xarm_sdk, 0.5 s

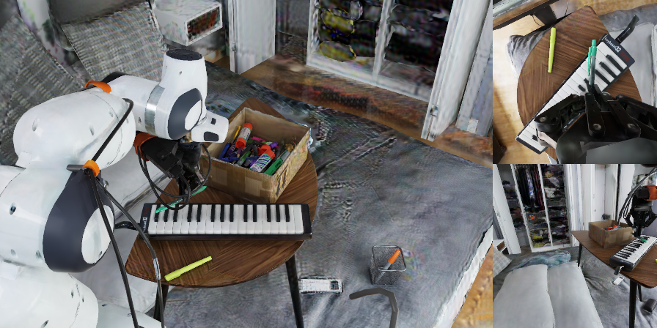R 400 76 130, -6 3 -100, 37 93 1, 8. Camera -334 -449 980, 68 34 -65, 45 -89 0
arm.set_servo_cartesian([400.3, 75.6, 130.0, 179.6, -4.2, 158.2])
arm.set_gripper_position(75)

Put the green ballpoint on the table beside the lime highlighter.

arm.set_servo_cartesian([315.6, 79.0, 83.7, 180.3, -0.4, 146.0])
arm.set_gripper_position(2)
